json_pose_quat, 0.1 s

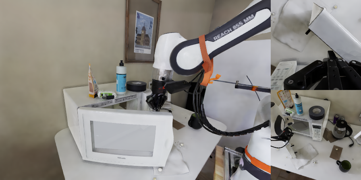R 405 97 291, 8 -3 -100, 22 98 -1, 0. Camera 193 550 544, 57 -77 -28, -79 -61 4
{"arm": {"position": [0.405, 0.097, 0.291], "rotation": [0.041, 0.111, 0.993, -0.011], "gripper": 0.000}}

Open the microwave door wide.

{"arm": {"position": [0.397, 0.113, 0.292], "rotation": [0.034, 0.114, 0.993, -0.005]}}
